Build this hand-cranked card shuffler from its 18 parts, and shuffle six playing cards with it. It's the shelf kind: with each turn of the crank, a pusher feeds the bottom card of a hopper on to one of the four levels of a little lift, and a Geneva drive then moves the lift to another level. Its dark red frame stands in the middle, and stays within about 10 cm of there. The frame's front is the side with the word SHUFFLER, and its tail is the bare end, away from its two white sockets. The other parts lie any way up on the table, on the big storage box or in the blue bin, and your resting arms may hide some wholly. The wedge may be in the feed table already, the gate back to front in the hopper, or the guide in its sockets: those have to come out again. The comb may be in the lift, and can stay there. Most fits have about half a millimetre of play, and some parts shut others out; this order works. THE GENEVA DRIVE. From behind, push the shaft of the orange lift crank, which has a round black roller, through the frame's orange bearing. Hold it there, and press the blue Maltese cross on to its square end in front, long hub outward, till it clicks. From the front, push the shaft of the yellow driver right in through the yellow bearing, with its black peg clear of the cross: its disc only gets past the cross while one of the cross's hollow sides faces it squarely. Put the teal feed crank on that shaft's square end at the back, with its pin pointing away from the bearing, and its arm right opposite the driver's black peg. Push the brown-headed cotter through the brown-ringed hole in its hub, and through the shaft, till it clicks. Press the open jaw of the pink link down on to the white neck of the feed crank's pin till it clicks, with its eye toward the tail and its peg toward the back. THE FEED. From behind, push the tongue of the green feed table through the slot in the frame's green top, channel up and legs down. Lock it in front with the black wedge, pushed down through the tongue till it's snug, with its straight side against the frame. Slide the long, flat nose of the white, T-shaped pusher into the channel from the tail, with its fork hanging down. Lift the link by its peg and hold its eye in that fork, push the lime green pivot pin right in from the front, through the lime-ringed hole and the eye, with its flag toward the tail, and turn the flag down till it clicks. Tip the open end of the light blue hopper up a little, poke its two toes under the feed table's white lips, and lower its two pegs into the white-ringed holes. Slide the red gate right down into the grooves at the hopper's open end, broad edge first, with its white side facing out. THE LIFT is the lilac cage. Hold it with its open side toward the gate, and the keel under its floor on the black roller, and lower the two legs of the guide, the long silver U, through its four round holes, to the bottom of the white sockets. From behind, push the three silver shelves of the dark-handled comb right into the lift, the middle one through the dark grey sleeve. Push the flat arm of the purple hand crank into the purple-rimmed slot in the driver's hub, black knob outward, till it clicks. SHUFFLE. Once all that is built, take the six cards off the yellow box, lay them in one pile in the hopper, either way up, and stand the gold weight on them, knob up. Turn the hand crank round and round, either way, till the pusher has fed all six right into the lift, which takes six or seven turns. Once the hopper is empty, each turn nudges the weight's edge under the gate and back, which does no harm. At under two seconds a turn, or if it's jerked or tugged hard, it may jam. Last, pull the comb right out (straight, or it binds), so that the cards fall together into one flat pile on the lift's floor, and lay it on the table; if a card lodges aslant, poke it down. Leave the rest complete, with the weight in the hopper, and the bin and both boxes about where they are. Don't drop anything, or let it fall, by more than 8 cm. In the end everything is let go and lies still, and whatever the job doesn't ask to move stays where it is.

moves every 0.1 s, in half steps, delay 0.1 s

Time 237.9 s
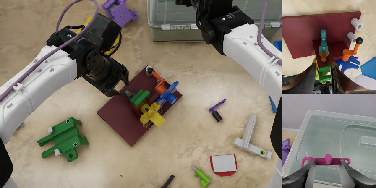C570 R531656386482529594598501519045 L486684322516597519563475574029

R501480507507500504500
R502482505505502503500
R501486503
R499492502
hold
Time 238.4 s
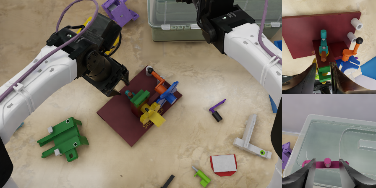C570 R532654387482526595598502519045 L486684322516597519563475574029

hold
hold
hold
R501502498500500500460
R501502498500500500460
R501502498500500500468
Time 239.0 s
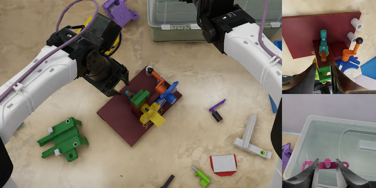C570 R532654387482525595598502518021 L486684322516597519563475574029

R501502498500500500490
R501502498500500500490
R501502498500500500490
R501480498
R501458498
R501458498
R501466498
R503490495
